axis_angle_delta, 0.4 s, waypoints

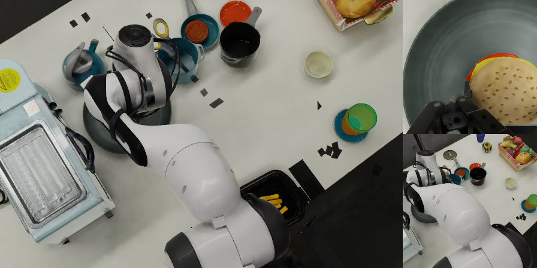R 725 -110 73, -3 27 -96, 99 11 0, 65. Camera 315 -61 1281, 19 -14 -97, -60 -80 0

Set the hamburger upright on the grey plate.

position: 0.8 -0.3 -3.8; rotation: -0.95 -0.27 0.17 0.4; gripper: 2.5
